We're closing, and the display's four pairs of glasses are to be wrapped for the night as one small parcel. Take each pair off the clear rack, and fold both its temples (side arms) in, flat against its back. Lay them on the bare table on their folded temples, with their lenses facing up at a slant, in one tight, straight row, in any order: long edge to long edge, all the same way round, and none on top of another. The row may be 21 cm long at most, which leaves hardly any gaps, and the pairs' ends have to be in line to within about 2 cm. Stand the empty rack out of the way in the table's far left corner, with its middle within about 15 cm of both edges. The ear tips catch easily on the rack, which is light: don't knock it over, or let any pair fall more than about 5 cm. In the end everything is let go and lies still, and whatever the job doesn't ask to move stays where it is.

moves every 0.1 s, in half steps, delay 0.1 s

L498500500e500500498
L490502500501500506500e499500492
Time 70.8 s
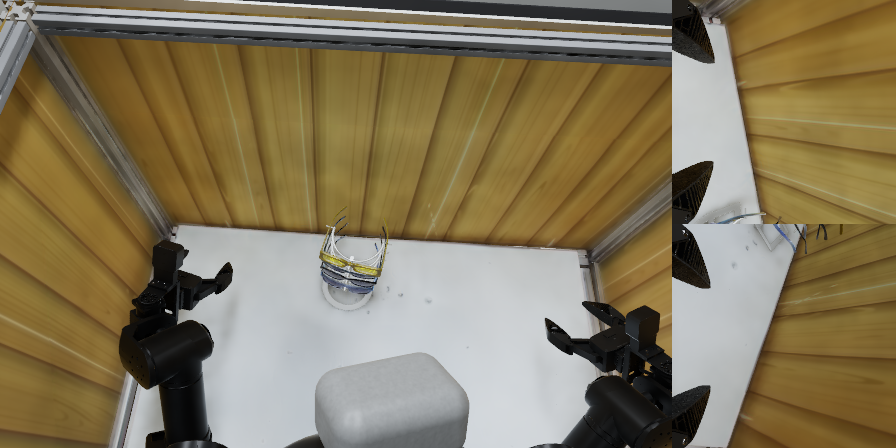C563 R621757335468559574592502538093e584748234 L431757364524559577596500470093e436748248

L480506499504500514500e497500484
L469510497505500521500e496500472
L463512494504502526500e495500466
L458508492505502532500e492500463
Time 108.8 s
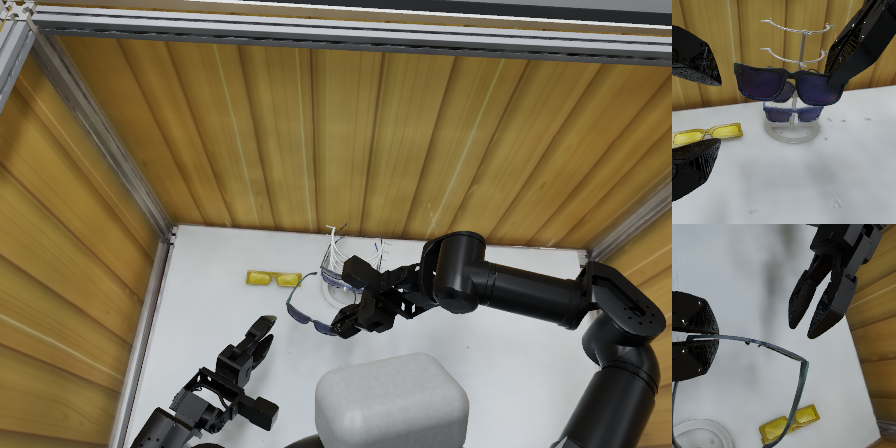C563 R497765324439579491518525595004e609690301 L466771327546550573482586452053e416724198

R493506495494500501497 L503498493
R493508493492500503497 L503496493504502499500
R491508491490500504497 L507492493506502497500
R493508495492500501497 L505496491
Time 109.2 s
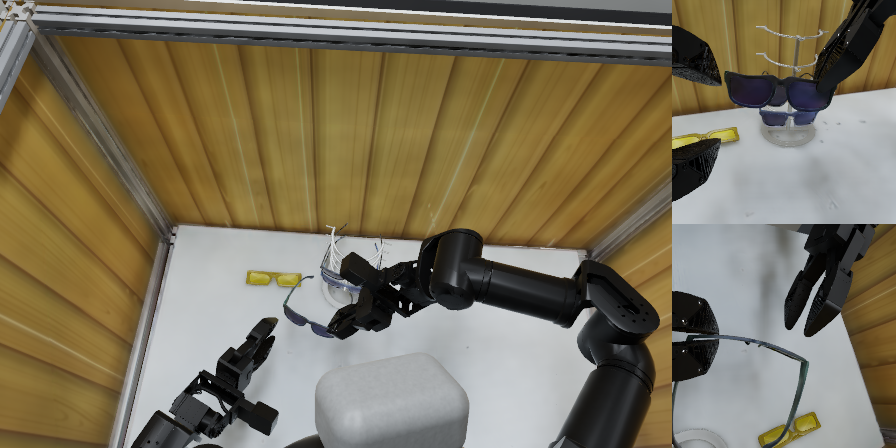C563 R496766323438577487517529594004e608691302 L467769326548548574482587455053e416723196

R493506493492500501497 L505496491504502499500
R493506493492500501497 L505494493
R493508493492500503497 L503496493504502499500
R493506493492498503497 L505494495
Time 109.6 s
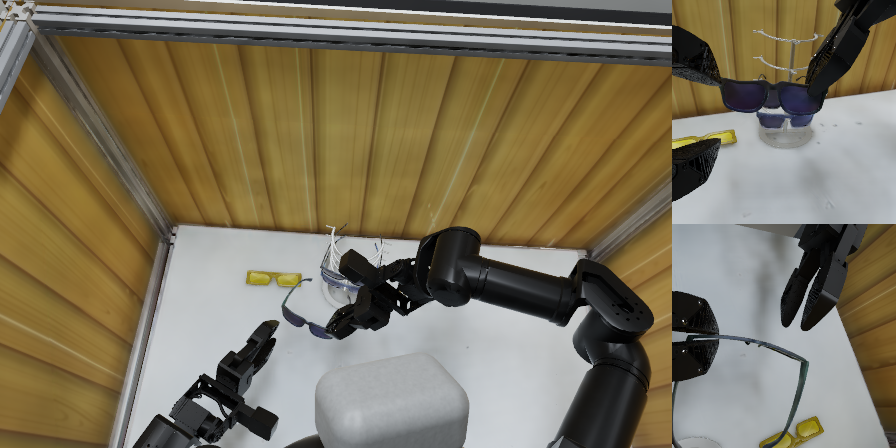C563 R495766323437576484517534592004e606692302 L468769325549546574482588457053e417721195

R495508493492498501497 L503496493504502499500
R493506495492500501497 L505494493
R493508495492500501497 L503496493504502499500
R495508493494500501497 L505494495
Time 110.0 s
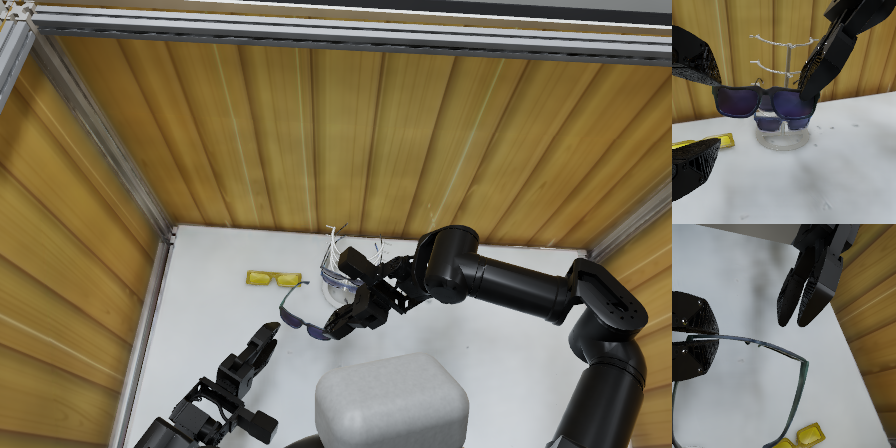C563 R493767323436574480516539591004e605693303 L469768324550544575482590459053e417720194

R493506493494500503497 L503496495
R493506495494500503497 L503496495504500497500
R495506497 L501498496
R497504496
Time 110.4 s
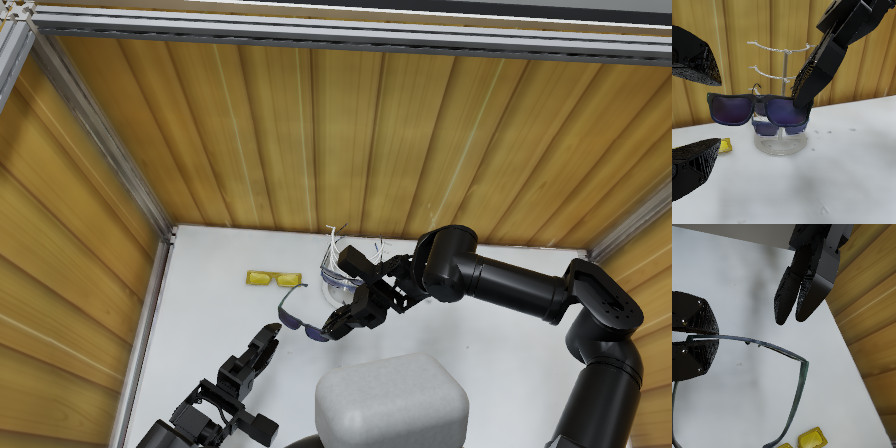C563 R493768322435572478516542589004e604694303 L469766323551542575483591461053e417720193

R497502494
R497502494
R497502496
hold
hold
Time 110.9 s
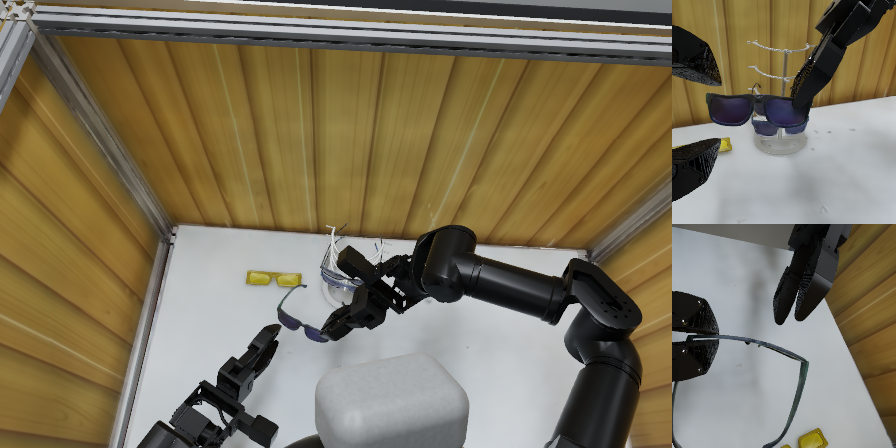C563 R492768322435572478516542589004e604694303 L469767322551541576483591462053e417720193

hold
L508506513500502502500
L514512524
L517510528
L516506522
L510504513
